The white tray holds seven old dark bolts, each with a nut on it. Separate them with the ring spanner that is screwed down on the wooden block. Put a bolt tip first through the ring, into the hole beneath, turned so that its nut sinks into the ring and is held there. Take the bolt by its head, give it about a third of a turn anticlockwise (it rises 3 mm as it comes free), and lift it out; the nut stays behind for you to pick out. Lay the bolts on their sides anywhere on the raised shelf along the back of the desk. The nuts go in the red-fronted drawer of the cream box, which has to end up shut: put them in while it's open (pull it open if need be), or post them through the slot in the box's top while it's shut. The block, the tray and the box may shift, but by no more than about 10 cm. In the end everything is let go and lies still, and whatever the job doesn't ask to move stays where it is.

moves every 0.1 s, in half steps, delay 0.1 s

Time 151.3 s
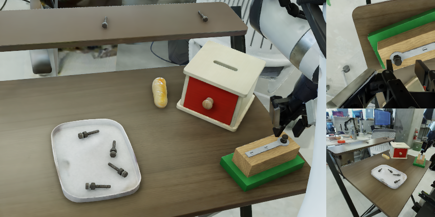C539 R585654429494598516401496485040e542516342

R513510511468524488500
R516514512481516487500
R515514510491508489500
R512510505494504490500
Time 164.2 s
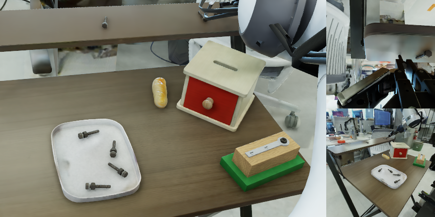C539 R558635516465559573410500457012e557558364

R494508501
R495506498
R498506497
R500506496
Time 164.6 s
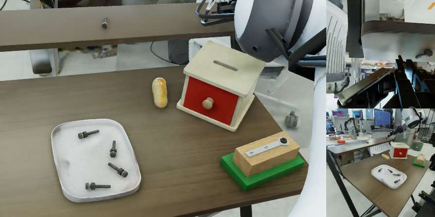C539 R557635517465558573410500457012e556559365

R502506495
R502506495
R502506495
R502506495
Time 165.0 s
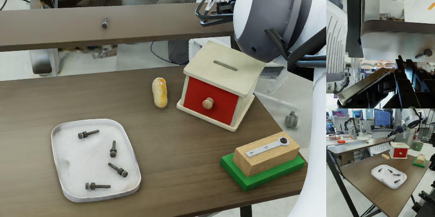C539 R557635517465558573410500457012e556559365

R502506495
R502506495
R502506495
R502506495498500501514
R502506495498500501511
